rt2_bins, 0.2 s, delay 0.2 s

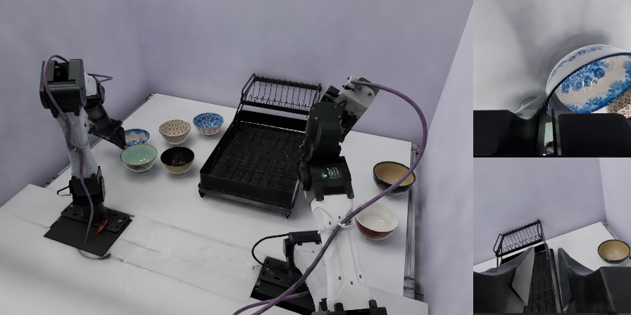R 188 -307 408, 97 -16 21, -7 -93 -36, 31. L 292 410 50, 26 -6 -96, 95 -15 26, 5. Camera -584 -359 820, 75 29 -60, 36 -93 0

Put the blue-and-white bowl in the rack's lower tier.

0 156 127 111 157 159 116 164 139 105 155 131 122 110 255
